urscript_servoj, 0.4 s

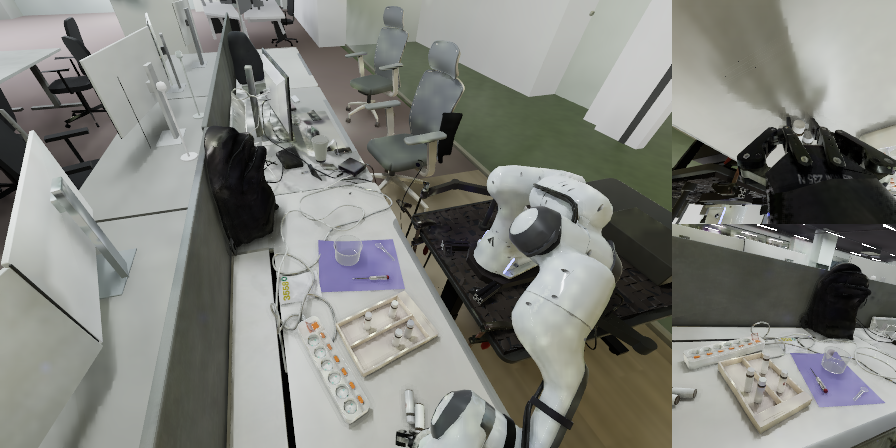R joints 62 66 -28 -68 20 110 149, 499 424 13, -15 -32 -94, 90 -43 0, 38. Camera 746 550 931, -18 -71 -68, -97 25 -1
servoj([1.0788, 1.1555, -0.4947, -1.1898, 0.3485, 1.9123, 2.5976])
rq_move(145)

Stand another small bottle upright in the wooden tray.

servoj([1.1095, 1.1175, -0.5168, -1.2803, 0.3599, 1.9384, 2.5888])
